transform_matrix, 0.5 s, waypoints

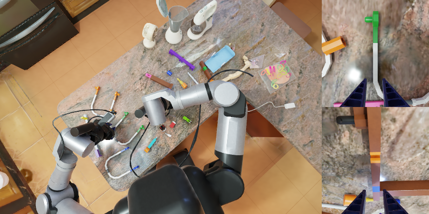R 399 -194 77, 20 -27 -94, 80 60 0, 24. L 380 128 64, 16 -35 -92, -91 -42 0, 23. Camera 223 -84 960, 15 -7 -99, -43 -90 0
right matrix: -0.562 0.801 0.204 0.399 0.753 0.598 -0.273 -0.194 -0.341 0.000 -0.940 0.077; gripper: 0.024
left matrix: 0.386 -0.909 0.157 0.380 -0.838 -0.417 -0.351 0.128 0.385 0.004 -0.923 0.064; gripper: 0.023

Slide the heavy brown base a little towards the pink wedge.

right matrix: -0.564 0.800 0.206 0.407 0.752 0.600 -0.272 -0.201 -0.342 0.002 -0.940 0.028; gripper: 0.025
left matrix: 0.386 -0.909 0.159 0.380 -0.838 -0.418 -0.351 0.128 0.386 0.003 -0.923 0.064; gripper: 0.022
